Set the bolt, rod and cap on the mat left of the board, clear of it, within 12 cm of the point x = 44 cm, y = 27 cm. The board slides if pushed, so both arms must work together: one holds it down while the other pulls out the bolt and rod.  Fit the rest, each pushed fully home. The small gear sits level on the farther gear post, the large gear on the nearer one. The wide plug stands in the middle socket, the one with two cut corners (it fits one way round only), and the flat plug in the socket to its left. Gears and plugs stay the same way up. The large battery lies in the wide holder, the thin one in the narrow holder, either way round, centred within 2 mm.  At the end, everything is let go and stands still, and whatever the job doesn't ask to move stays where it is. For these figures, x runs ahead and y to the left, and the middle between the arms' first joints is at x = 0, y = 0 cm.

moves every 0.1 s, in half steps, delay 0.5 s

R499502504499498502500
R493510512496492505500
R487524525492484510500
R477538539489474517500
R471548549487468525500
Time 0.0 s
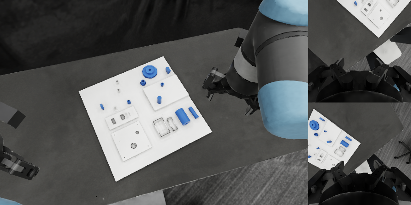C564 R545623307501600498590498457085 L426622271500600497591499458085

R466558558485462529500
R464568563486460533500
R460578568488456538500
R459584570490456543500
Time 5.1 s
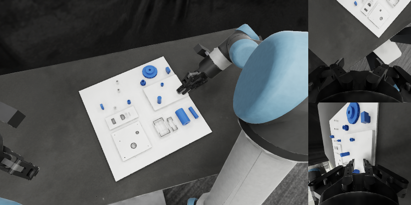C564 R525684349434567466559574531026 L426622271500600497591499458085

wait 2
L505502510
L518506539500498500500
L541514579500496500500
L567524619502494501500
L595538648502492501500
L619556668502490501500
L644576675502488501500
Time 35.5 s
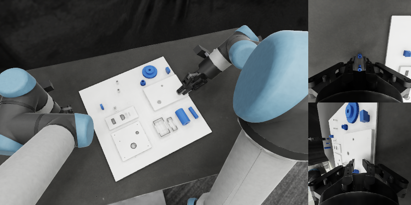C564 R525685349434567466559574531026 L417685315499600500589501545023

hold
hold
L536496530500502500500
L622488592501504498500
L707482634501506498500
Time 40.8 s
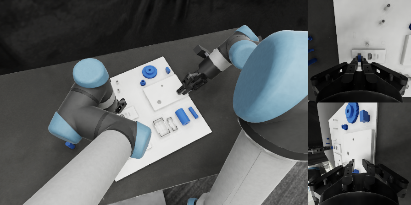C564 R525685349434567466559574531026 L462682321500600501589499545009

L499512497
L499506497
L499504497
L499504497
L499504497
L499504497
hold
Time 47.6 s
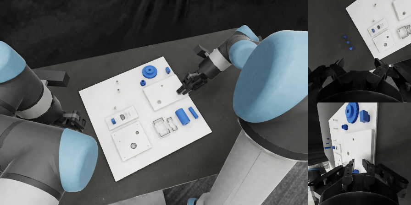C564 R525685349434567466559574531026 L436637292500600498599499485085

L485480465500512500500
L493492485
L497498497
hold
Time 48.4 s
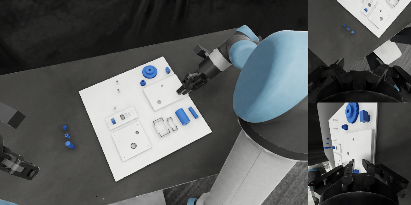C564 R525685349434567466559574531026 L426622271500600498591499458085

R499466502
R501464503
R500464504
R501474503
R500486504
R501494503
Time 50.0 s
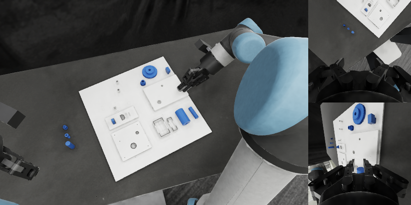C564 R525678349434567466559574531026 L426622271500600498591499458085

R540494451541498436500
R540484461542502445500
R534478470535504457500
R524482481522504474500
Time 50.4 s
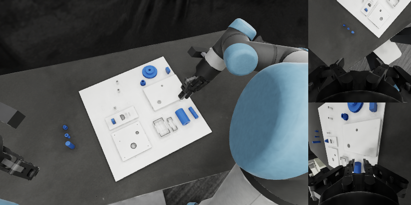C564 R528680339460587471574549545026 L426622271500600498591499458085

R510492491510502489500
hold
hold
hold
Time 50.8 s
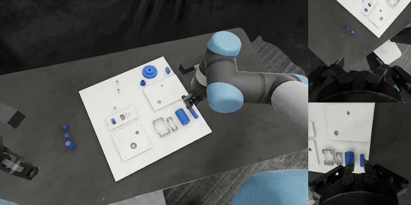C564 R536678331495600496585507552026 L426622271500600498591499458085

hold
R500528500
R500578500
R499598497
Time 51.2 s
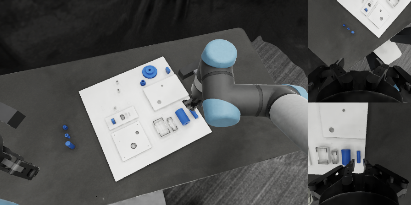C564 R537676331499600501586500551026 L426622271500600498591499458085

R500564496
R499520497
hold
hold
hold
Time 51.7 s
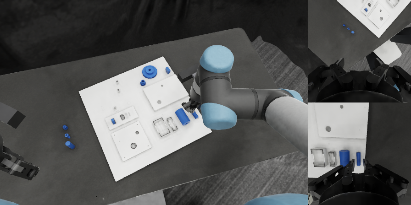C564 R537687331499600501586500551026 L426622271500600498591499458085

hold
R500500500500500500474
R500500500500500500474
R500498500500500500476
R500498500500500500487
R500494500500500500486
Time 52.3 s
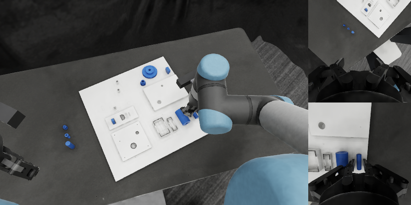C564 R537689330499600501586500551026 L426622271500600498591499458085

R500492500500500500486
R502480501
R501470503
R500462504
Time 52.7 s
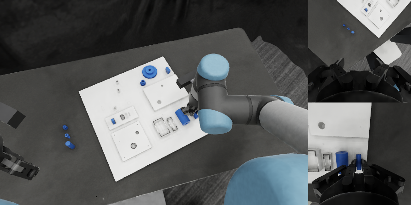C564 R537689330500600500586500551014 L426622271500600498591499458085

R500464504
R500464504
R500462504
R500472504
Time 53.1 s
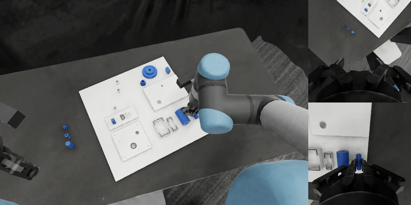C564 R537687330500600500586500551014 L426622271500600498591499458085

R500484504
R500494504
R500494504
R500496504
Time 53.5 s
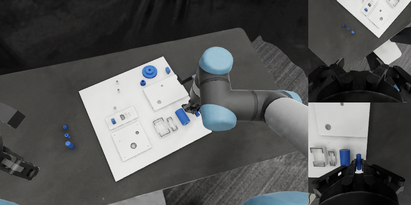C564 R537681330499600500586501551014 L426622271500600498591499458085

R499496502
hold
hold
R473500488500502500490
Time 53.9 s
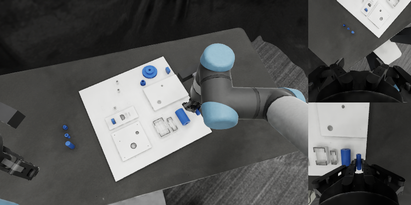C564 R537680330500600500586500551014 L426622271500600498591499458085

R415500458500508500490
R368498426500512500490
R378498425500512500490
R437500456
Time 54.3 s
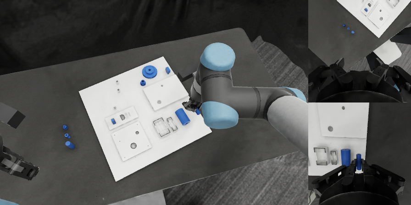C564 R537679330500600500586500551014 L426622271500600498591499458085

R484502486
R501504496
R500502496
R500502496
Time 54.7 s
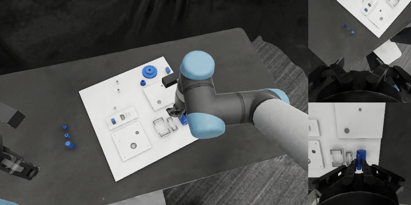C564 R518679320499600501589500546014 L426622271500600498591499458085

R500502496
hold
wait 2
R500516500
R500542500
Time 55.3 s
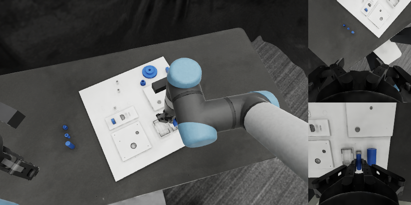C564 R516679319500600501589500545014 L426622271500600498591499458085

R501552498
R501532498
R501510498
hold
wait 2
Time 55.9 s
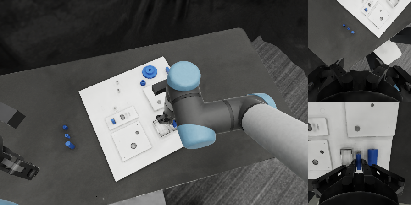C564 R516684319500600501589500545014 L426622271500600498591499458085

R500502500
R500504500
R500506500
R500506500
R500506500
R500506500
R500506500
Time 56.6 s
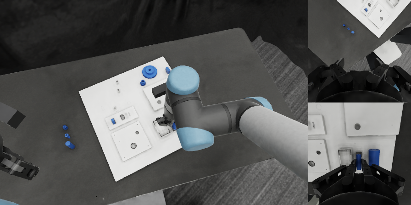C564 R516686318500600501589500545014 L426622271500600498591499458085

R501504498
hold
hold
hold
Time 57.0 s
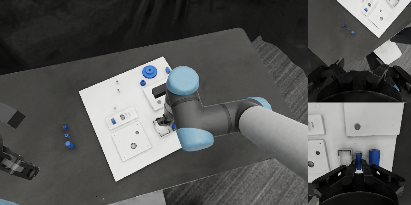C564 R516687319500600501589500545014 L426622271500600498591499458085

hold
hold
R499500502
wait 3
R499500502500500500514
R499500502500500500512
R499500502500500500512
hold
R499488502
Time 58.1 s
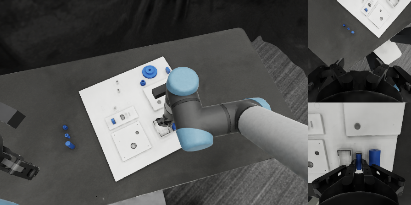C564 R516687318500600500589500545014 L426622271500600498591499458085

R500476500
R500466500
R500470500
R499482502502500501520
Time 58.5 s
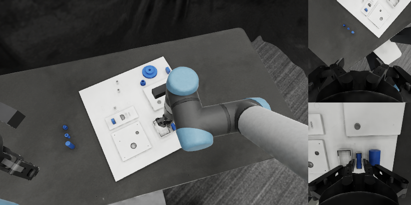C564 R516687319500600500589500545026 L426622271500600498591499458085

R499492502502500501520
R499496502500500500518
R500496500500500500507
hold
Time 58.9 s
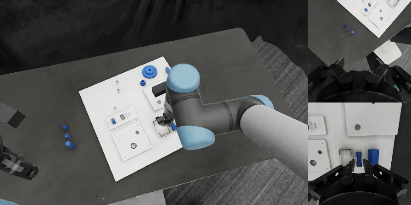C564 R516683318500600500589500545026 L426622271500600498591499458085

hold
hold
hold
R520498514
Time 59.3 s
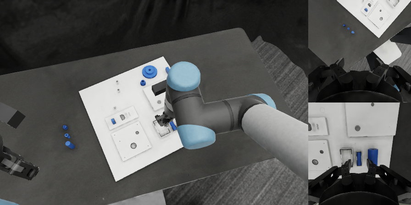C564 R516682319500600500589500545046 L426622271500600498591499458085

R558492540500496500500
R574490549
R548492531
R516498510
hold
